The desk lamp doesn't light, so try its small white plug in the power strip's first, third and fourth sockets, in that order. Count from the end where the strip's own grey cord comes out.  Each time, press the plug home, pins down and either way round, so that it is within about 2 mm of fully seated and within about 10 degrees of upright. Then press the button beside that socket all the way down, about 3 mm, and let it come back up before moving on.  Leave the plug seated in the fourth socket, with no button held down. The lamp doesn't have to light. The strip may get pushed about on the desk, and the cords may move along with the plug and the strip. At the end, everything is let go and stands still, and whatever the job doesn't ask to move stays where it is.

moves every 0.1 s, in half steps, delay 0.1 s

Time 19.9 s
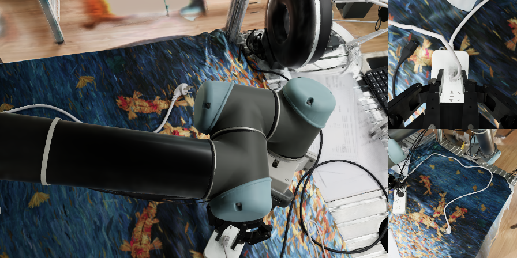C563 R531689279483592465590500457031

hold
hold
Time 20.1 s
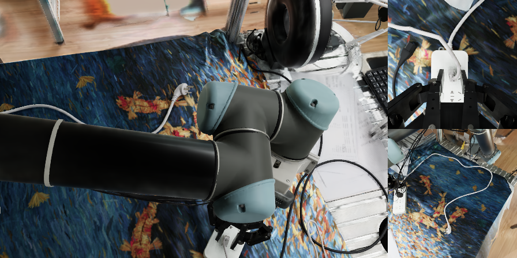C563 R531689279482592465589500455031

hold
hold
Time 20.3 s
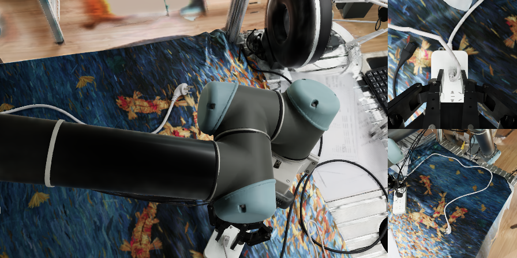C563 R531689279482592465589500454031

R500500500500500500469
R500502503500500500469
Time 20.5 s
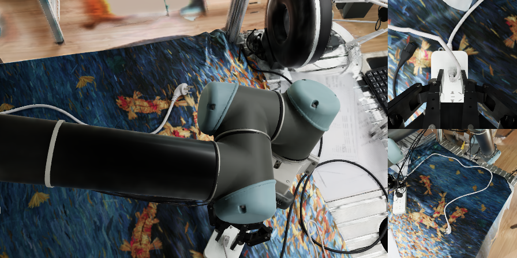C563 R531689279482592465589500454031

R500504503500500500469
R500508503
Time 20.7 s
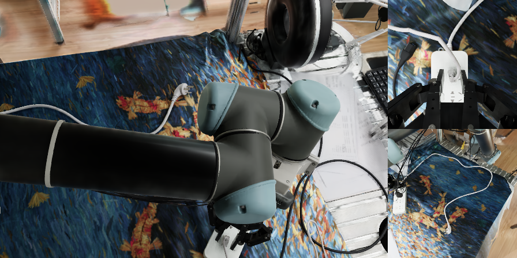C563 R531689279482592465589500454022

R500510503500500500479
R500512503500500500486
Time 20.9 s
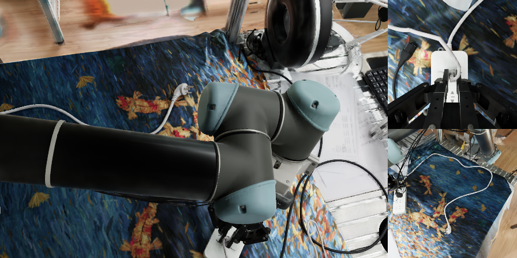C563 R531689279482592465589500454014

R500514503500500500486
R500514503500498500486
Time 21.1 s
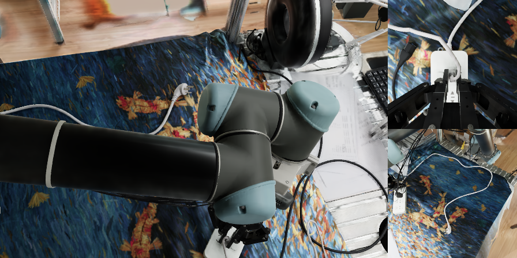C563 R531690279482592465589500454014

R500512503
R500508503
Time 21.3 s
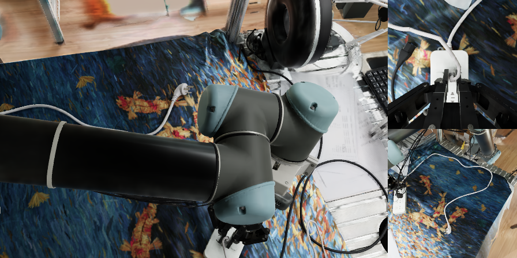C563 R531691279482592465589500453014

R498506501
R498504501
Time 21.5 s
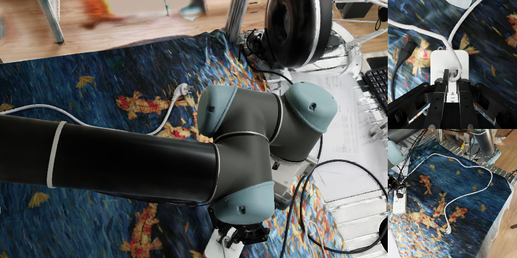C563 R531691279482592465589500454013

R498504501501500502488
R498504501501500502488
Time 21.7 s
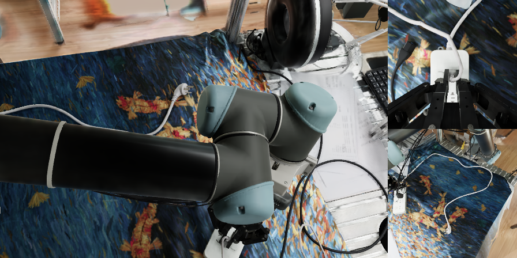C563 R531691279482592465589500454013

R498504501501500502488
R498504501
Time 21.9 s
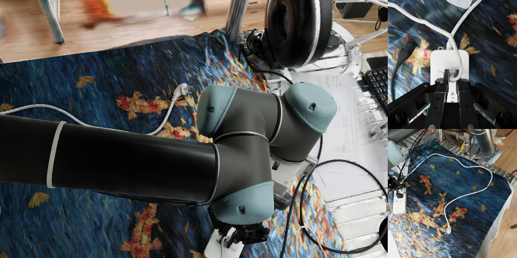C563 R531691279482592465589500454013

R498504501
R498504501
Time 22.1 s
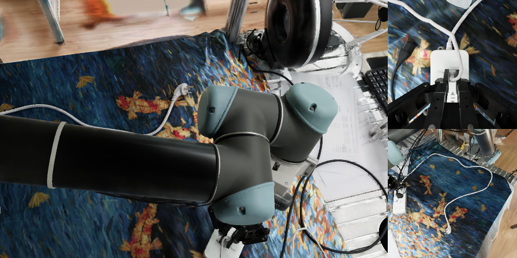C563 R531691279482592465589500454013

R498502501500500500524
R498498501500500500524
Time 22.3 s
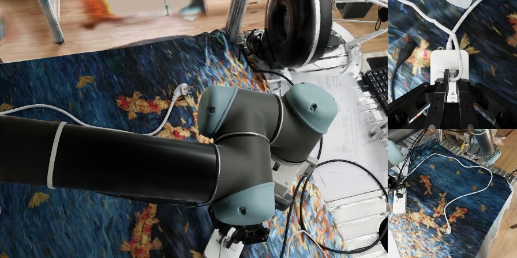C563 R531691279482592465589500454013

R497500500502500506524
R497500497505500512524
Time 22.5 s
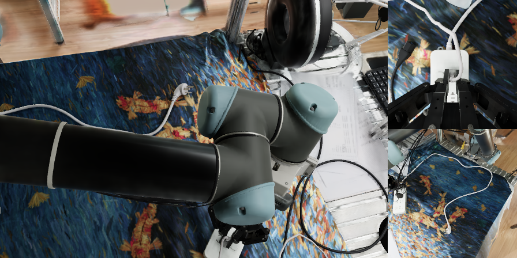C563 R531691279482592465589500454015

R498502494506498513519
R499504496506498513505
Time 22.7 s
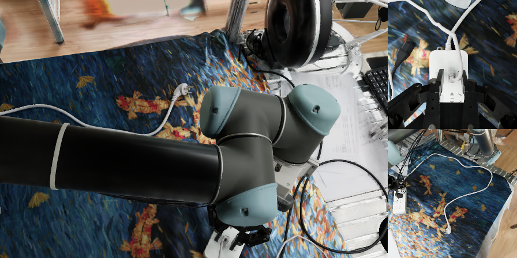C563 R530691279480592466589502454034

R499508496505498509500
R499510498
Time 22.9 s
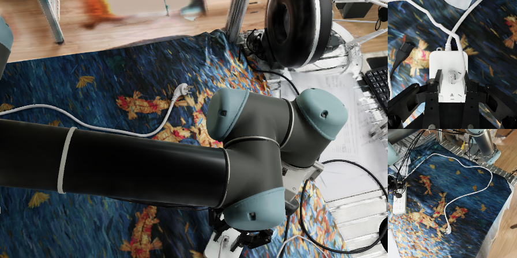C563 R530691278477592467589505454037

R500510500
R500512500
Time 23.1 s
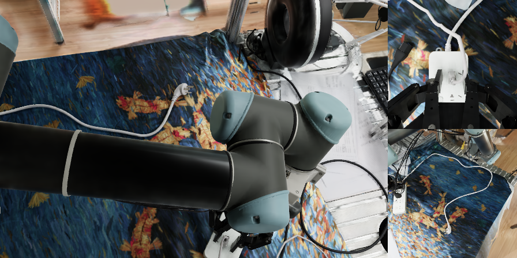C563 R530692278476592468589507454037

R500508500
R500506500
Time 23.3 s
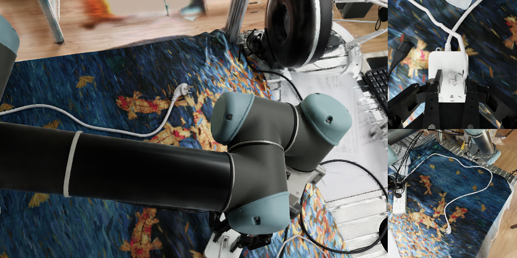C563 R530692278476592468589507454037

R500506500
R500504500
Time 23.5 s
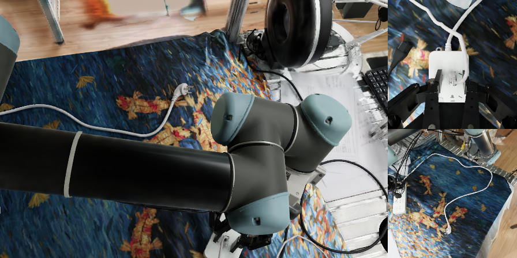C563 R530693278476592468589507454037

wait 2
R501490504496500493500
R502478506493500485500
R502478506493500485500
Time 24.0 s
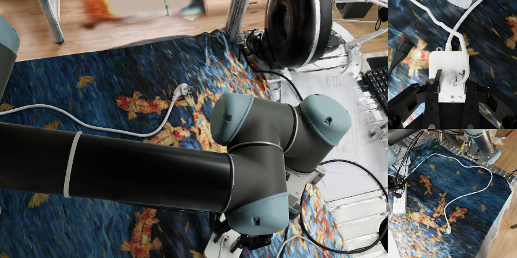C563 R530693278477592468589506454036

R502478506494500490500
R503482503496500493488
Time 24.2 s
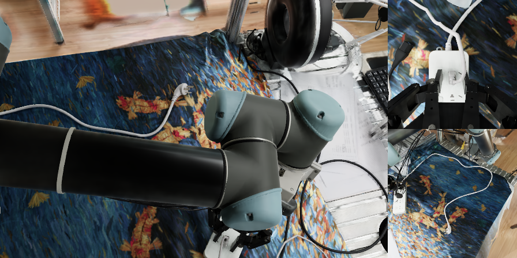C563 R530692278480592466589502454036

R503488503499500496488
R501492502497500497464
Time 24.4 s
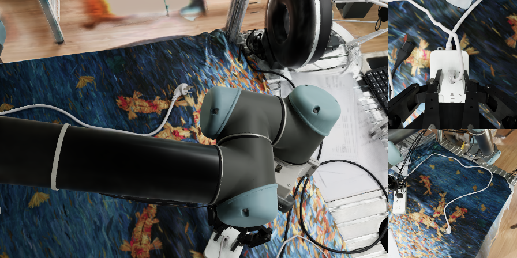C563 R531691279481592466589501454036

R501494502499500498464
R501490502499500498471
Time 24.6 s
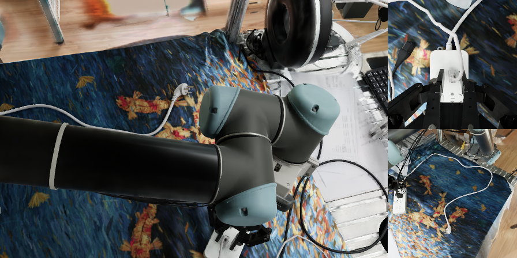C563 R531691279481592465589501454027

R500486500500500500476
R500476500500500500485
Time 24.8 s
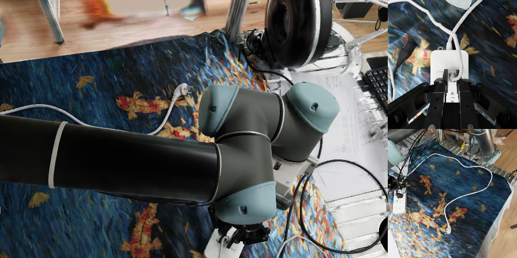C563 R531691279482592465589500454013

R501466502500500500487
R508462512500500500487
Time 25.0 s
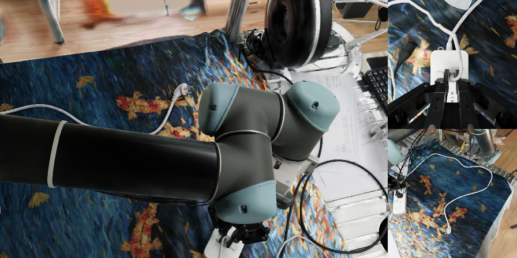C563 R531690279482592465589500454013

R514462525500500500488
R526472549
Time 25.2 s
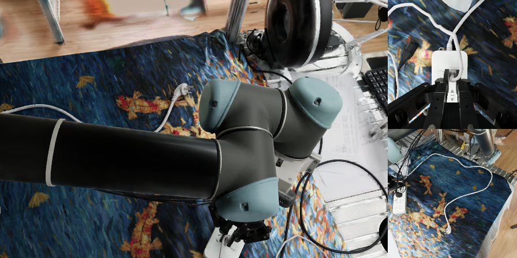C563 R531687279482592465589500454013

R537482571
R543494587
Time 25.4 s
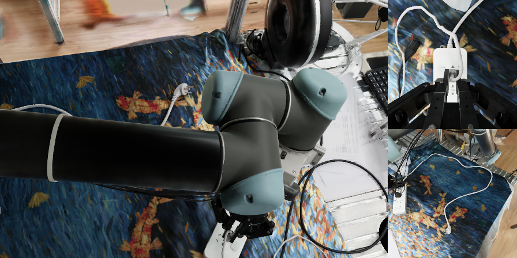C563 R532685282482592465589500454013

R548500598
R543506587
